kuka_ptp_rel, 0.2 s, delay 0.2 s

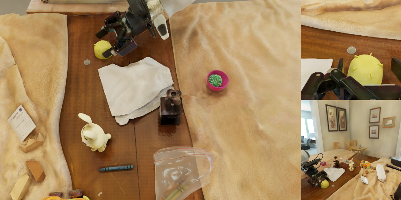R joints 44 25 -5 -146 -69 113 -9, 367 31 28, 35 -84 -41, -92 -38 0, 78. Camera 818 189 545, -45 -1 -89, -1 100 0

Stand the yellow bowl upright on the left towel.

PTP_REL {A1 0.22, A2 0.00, A3 -0.12, A4 0.00, A5 0.09, A6 0.05, A7 -0.01}
GRIP(74.4)
